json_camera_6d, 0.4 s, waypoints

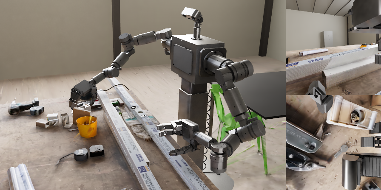R -392 67 2143, 1 92 39, 92 -16 35, 82, tips -58 -47 147, -92 -154 147, -54 -150 141, -6 -90 64. L 115 216 1540, -88 45 -18, -44 -58 68, 129, tips -62 47 146, -94 192 126, -74 219 119, -11 105 32. Camera 861, 0 -94 -34
{"right": {"position": [-0.392, 0.067, 2.143], "rotation": [-0.381, -0.362, 0.851, 0.925, -0.157, 0.347], "gripper": 0.082, "thumb": [-0.058, -0.047, 0.147], "index": [-0.092, -0.154, 0.147], "middle": [-0.054, -0.150, 0.141], "ring": [-0.006, -0.090, 0.064]}, "left": {"position": [0.115, 0.216, 1.540], "rotation": [-0.199, -0.676, -0.710, -0.441, -0.585, 0.681], "gripper": 0.129, "thumb": [-0.062, 0.047, 0.146], "index": [-0.094, 0.192, 0.126], "middle": [-0.074, 0.219, 0.119], "ring": [-0.011, 0.105, 0.032]}}

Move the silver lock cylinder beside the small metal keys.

{"right": {"position": [-0.398, 0.066, 2.134], "rotation": [-0.059, -0.350, 0.935, 0.997, -0.065, 0.039], "gripper": 0.080, "thumb": [-0.058, -0.048, 0.147], "index": [-0.092, -0.154, 0.147], "middle": [-0.054, -0.150, 0.141], "ring": [-0.006, -0.090, 0.064]}, "left": {"position": [0.115, 0.216, 1.540], "rotation": [-0.200, -0.676, -0.709, -0.439, -0.585, 0.682], "gripper": 0.129, "thumb": [-0.062, 0.047, 0.147], "index": [-0.095, 0.192, 0.126], "middle": [-0.074, 0.219, 0.119], "ring": [-0.011, 0.105, 0.032]}}
